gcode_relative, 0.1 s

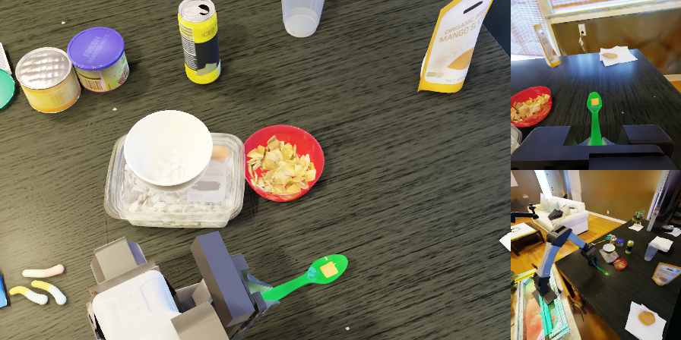R 396 -129 51, 3 -94 -34, -100 0 -10, 16. Camera 147 -3 788, 49 -22 -84, -42 -91 0

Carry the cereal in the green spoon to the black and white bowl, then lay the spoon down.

G91 G1 X-0.6 Y1.2 Z5.2 A1.7 B1.0 C1.5 S0.0
